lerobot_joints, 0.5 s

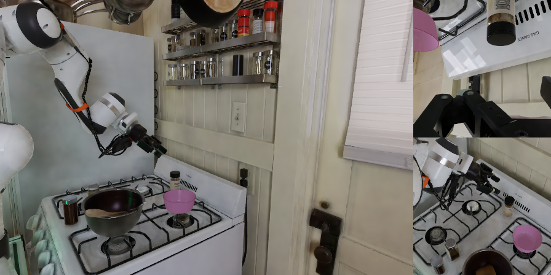R joints 62 25 -25 -111 -54 121 121, 588 246 207, 53 -61 -59, 75 66 -1, 65. Camera 77 -646 463, 64 75 -18, 76 -64 2
{"j1.pos": 61.9, "j2.pos": 24.6, "j3.pos": -25.1, "j4.pos": -111.4, "j5.pos": -53.9, "j6.pos": 121.0, "j7.pos": 121.0, "grip.pos": 75}

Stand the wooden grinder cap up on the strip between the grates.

{"j1.pos": 60.9, "j2.pos": 24.7, "j3.pos": -23.9, "j4.pos": -111.7, "j5.pos": -53.6, "j6.pos": 121.5, "j7.pos": 121.3, "grip.pos": 76}
